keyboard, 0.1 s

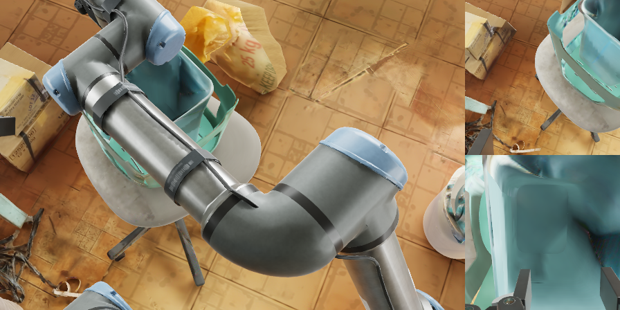R -194 1021 618, 2 99 10, 74 -9 67, 48. L -395 823 384, 2 89 46, 100 1 -6, 88. Camera 2052, 0 93 37, 100 0 0

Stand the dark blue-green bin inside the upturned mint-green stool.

R> d2 r2 w1
